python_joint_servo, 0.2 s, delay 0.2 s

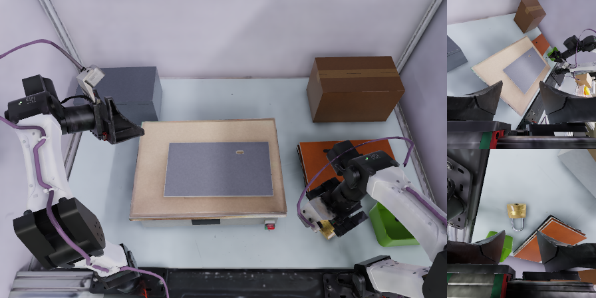R joints 21 71 51 -71 -11 -103, 180 -238 96, -7 18 -98, 83 55 4, 75. L joints 25 85 88 -75 67 38, 298 283 301, 51 -78 -36, -62 -62 48, 86. Camera -169 34 937, 54 3 -84, 4 -100 -2
right.servo_j([0.368, 1.240, 0.893, -1.236, -0.198, -1.796])
right.gripper.move(0.075)
left.servo_j([0.439, 1.475, 1.542, -1.308, 1.168, 0.670])
left.gripper.move(0.086)

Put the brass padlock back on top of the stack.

right.servo_j([0.368, 1.242, 0.880, -1.268, -0.203, -1.806])
right.gripper.move(0.076)
